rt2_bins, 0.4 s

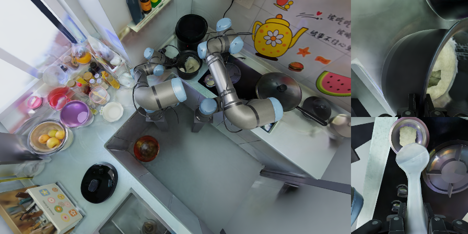R 282 -318 306, -11 -28 -95, 94 -34 -1, 26. L 382 37 141, 24 -60 -77, 29 -71 64, 14. Camera -352 -19 1207, 26 4 -97, 4 -100 -3

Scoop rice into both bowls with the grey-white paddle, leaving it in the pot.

0 191 153 134 156 120 206 255 128 128 128 128 128 128 255
